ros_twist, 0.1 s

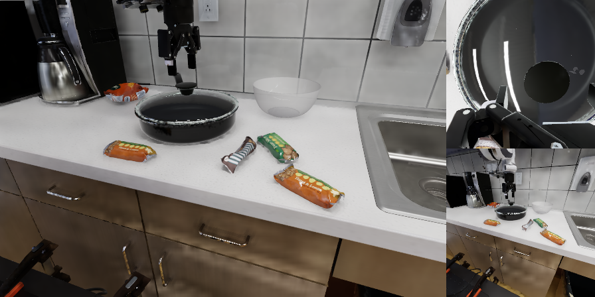R 628 -9 150, 0 1 -100, 100 -10 0, 87. Camera 9 -336 293, 83 30 -47, 33 -94 -2

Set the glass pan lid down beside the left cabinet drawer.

twist: {linear: {x: 0.000, y: 0.000, z: 0.000}, angular: {x: 0.00, y: 0.00, z: 0.00}}
gripper: {position: 0.087}
